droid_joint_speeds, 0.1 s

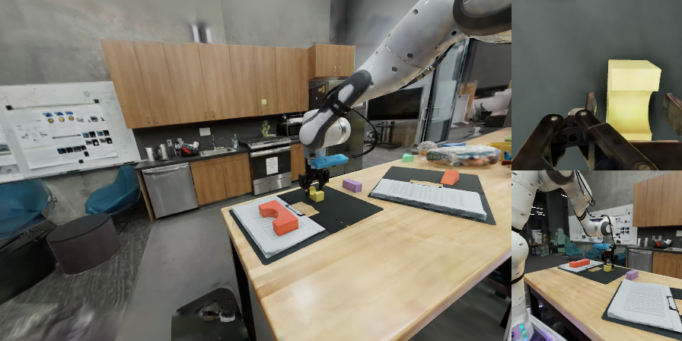R joints -7 20 0 -113 -1 133 8, 603 -74 24, -2 1 -100, 25 97 0, 63. Camera 152 499 369, 81 -51 -30, -56 -82 -10

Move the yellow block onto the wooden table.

[0.00, 0.00, 0.00, 0.00, 0.00, 0.00, 0.00, 0.25]
